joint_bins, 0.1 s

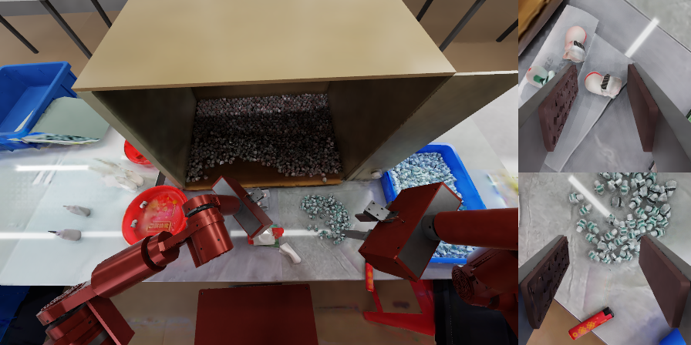R joints 159 -75 -104 -96 52 140 -2, 448 -274 143, 21 18 -96, 67 -74 0, 46. L joints -136 -113 152 -63 -24 78 -15, 548 -51 21, 27 -34 -90, -79 -61 0, 33. Torso joints 584. Base. Camera 374 -52 589, 45 0 -89, -5 -100 -2

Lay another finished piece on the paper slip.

128 128 128 128 128 128 128 125 126 129 128 120 127 134 126 85 128 128 128 128
